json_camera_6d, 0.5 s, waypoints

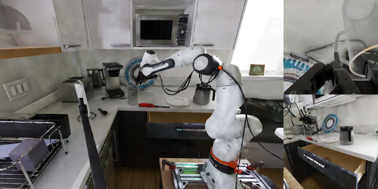R -29 -103 1200, -28 63 72, -85 19 -50, 37. Camera 559, 0 -92 -38
{"arm": {"position": [-0.029, -0.103, 1.200], "rotation": [0.453, 0.752, -0.479, -0.846, 0.192, -0.498], "gripper": 0.037}}

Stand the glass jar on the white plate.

{"arm": {"position": [-0.041, -0.094, 1.213], "rotation": [0.454, 0.765, -0.456, -0.841, 0.198, -0.504], "gripper": 0.032}}
